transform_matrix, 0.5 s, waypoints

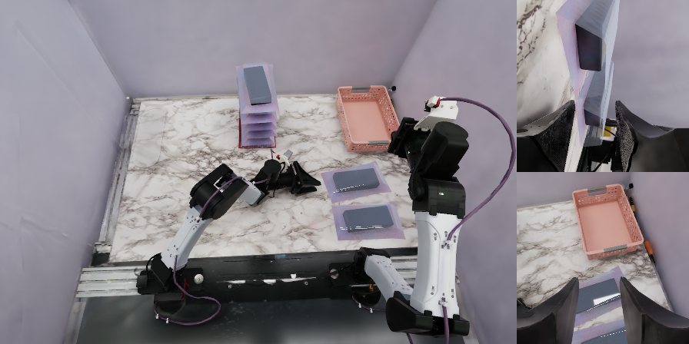R 280 -360 372, 94 -21 -27, -21 -98 1, 43. L 304 -187 45, 21 -96 -16, 4 -15 99, 42. Camera -148 45 959, 49 -3 -87, -4 -100 1
right matrix: 0.261 -0.213 0.941 0.280 -0.046 -0.977 -0.208 -0.360 0.964 0.012 -0.265 0.372; gripper: 0.043
left matrix: 0.977 0.037 0.209 0.304 0.212 -0.154 -0.965 -0.187 -0.003 0.987 -0.158 0.045; gripper: 0.042

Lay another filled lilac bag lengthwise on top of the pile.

right matrix: 0.289 -0.191 0.938 0.283 -0.056 -0.982 -0.182 -0.358 0.956 0.001 -0.294 0.371
left matrix: 0.977 0.039 0.210 0.301 0.214 -0.154 -0.965 -0.193 -0.005 0.987 -0.159 0.044; gripper: 0.043
